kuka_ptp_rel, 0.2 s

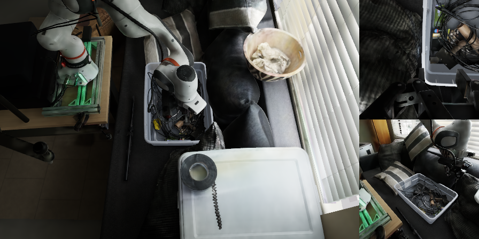R joints -17 31 -17 -110 13 141 -40, 526 -345 59, 1 -2 -100, 2 100 -2, 46. Camera 472 -891 1128, 2 45 -89, 100 -6 -1

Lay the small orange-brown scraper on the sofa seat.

PTP_REL {A1 1.93, A2 1.28, A3 0.07, A4 -1.88, A5 1.86, A6 4.02, A7 5.79}
GRIP(45.9)
